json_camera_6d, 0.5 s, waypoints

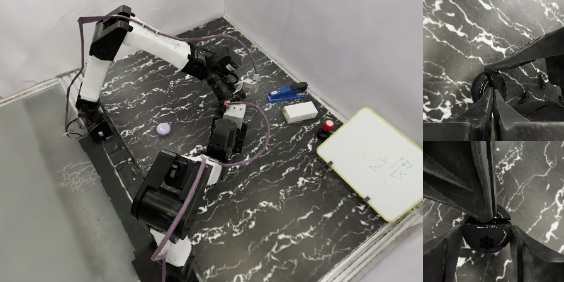R 61 -22 914, 26 -50 82, 96 25 -15, 50. L 68 -50 908, 53 84 9, -41 35 -85, 0. Camera 831, 0 -54 -84
{"right": {"position": [0.061, -0.022, 0.914], "rotation": [0.131, -0.827, -0.546, 0.958, 0.248, -0.145], "gripper": 0.050}, "left": {"position": [0.068, -0.050, 0.908], "rotation": [0.744, -0.413, -0.526, -0.406, 0.346, -0.846], "gripper": 0.000}}

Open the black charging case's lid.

{"right": {"position": [0.062, -0.032, 0.908], "rotation": [0.117, -0.807, -0.579, 0.960, 0.240, -0.142], "gripper": 0.007}, "left": {"position": [0.072, -0.070, 0.909], "rotation": [0.759, -0.391, -0.520, -0.379, 0.384, -0.842], "gripper": 0.000}}
